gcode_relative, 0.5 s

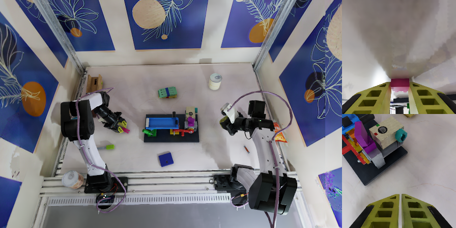R 252 -254 144, 49 52 -70, 73 -68 0, 0. L 294 260 13, -21 -45 -87, 89 -45 1, 19. Camera -169 -15 949, 51 1 -86, -2 -100 -2

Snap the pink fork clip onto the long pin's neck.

T2 G91 G1 X-17.2 Y0.0 Z30.1 A5.1 B1.8 C-2.6 S0.0
